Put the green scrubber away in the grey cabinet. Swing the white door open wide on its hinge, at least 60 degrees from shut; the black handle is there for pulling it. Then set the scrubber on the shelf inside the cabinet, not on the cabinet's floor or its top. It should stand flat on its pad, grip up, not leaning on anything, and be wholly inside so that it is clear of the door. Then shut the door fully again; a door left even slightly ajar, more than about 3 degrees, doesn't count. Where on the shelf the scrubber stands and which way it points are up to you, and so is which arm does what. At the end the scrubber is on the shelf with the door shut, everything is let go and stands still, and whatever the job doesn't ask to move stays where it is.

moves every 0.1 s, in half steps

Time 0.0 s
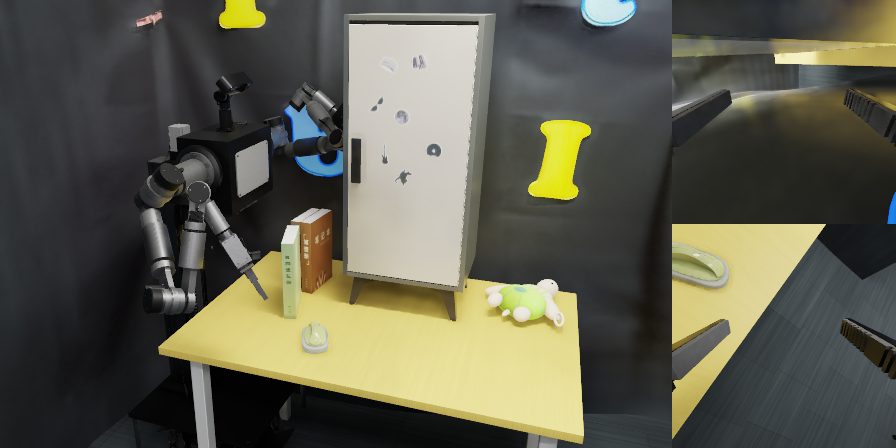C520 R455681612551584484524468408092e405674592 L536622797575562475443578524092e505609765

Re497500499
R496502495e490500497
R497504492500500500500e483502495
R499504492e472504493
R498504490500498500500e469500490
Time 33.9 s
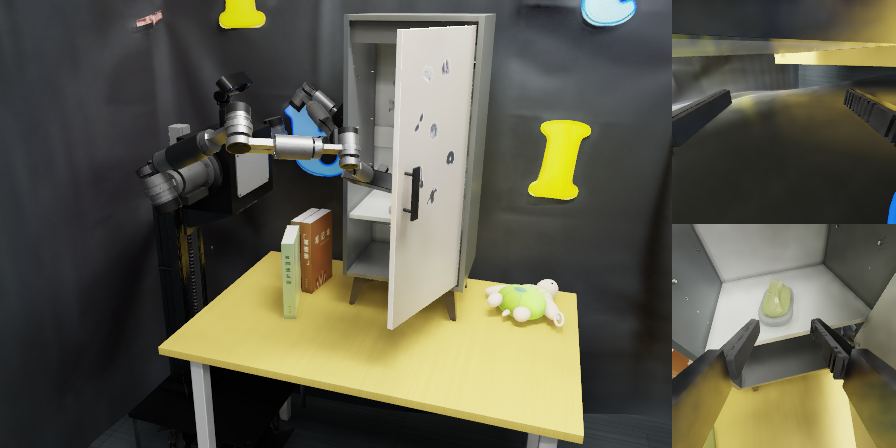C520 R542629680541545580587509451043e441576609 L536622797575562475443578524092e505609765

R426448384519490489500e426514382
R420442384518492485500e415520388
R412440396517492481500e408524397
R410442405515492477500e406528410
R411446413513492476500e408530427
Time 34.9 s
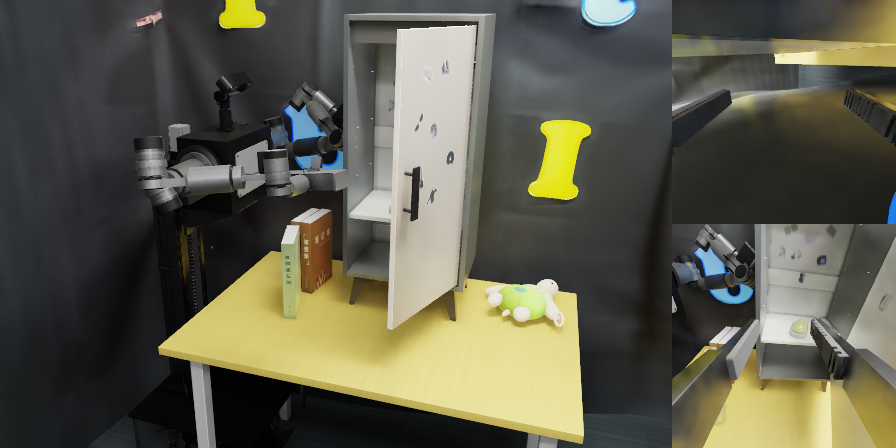C520 R501605640538513592592488464043e402589572 L536622797575562475443578524092e505609765

R492496495e492504496
hold
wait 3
R528500484503508501500e509506501
R595502440511528500500e532520501
R662512389518548502500e554540504
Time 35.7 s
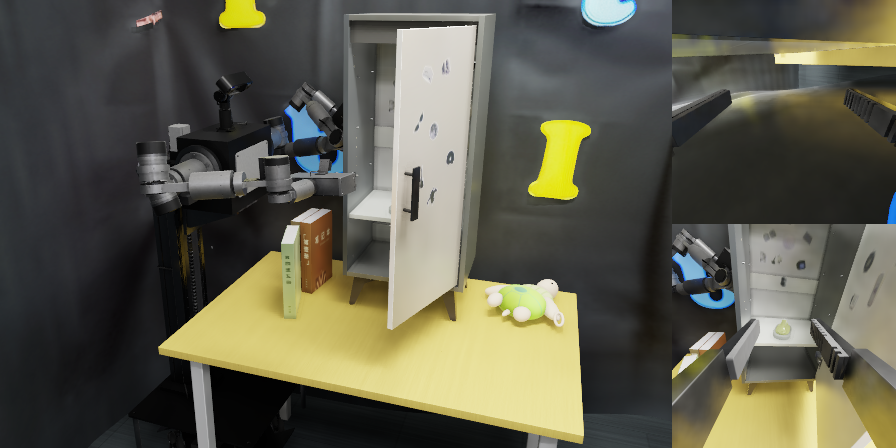C520 R514605631550507586586489450043e404592571 L536622797575562475443578524092e505609765

R681530354521558505500e566554506
R653548353522554507500e558554507
R593542398515534505500e538538505
R534520460505512502500e516516503
R506504494
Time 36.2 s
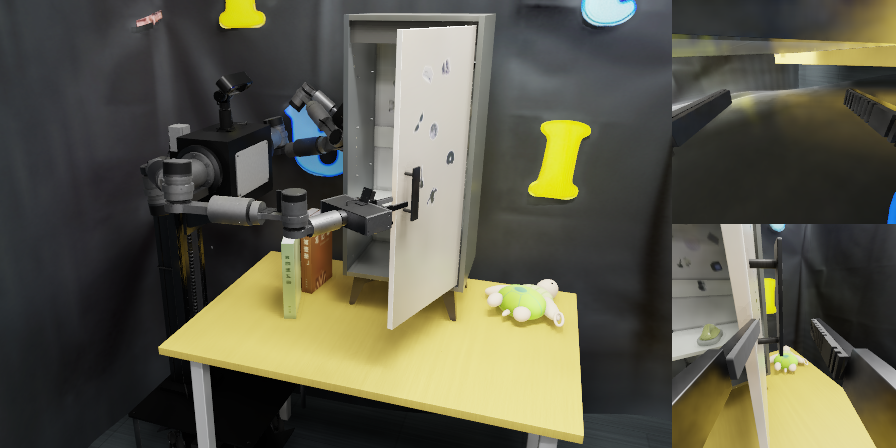C520 R541613605576500566566500424043e415601573 L536622797575562475443578524092e505609765

hold
hold
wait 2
R509500507500500500488
R517500517500502500488
R520500520500502500494
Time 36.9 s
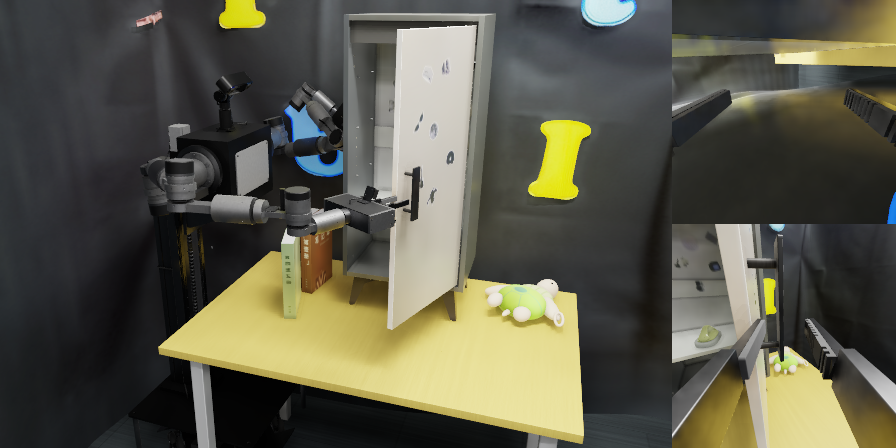C520 R544613607576500565565500424033e417601573 L536622797575562475443578524092e505609765

R521502518
R519500519
R513500512
R513500512
R519500517
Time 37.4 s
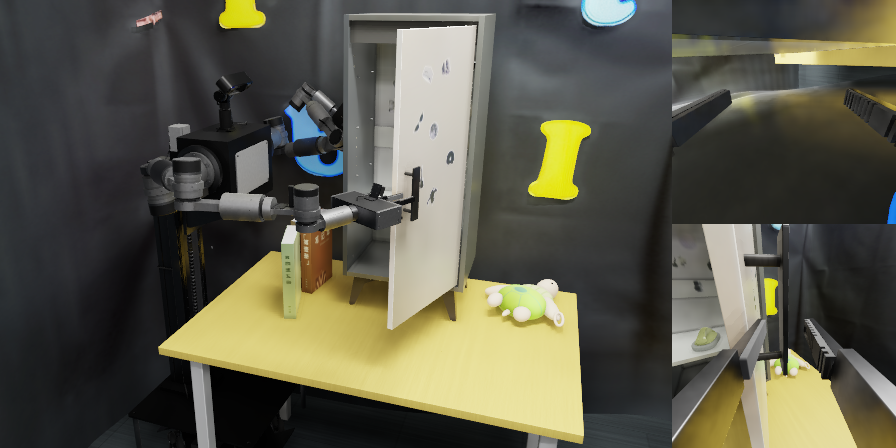C520 R548612612576500566566500424032e420601575 L536622797575562475443578524092e505609765

R521500518
R521500518
R521502518
R519502519
R513500512
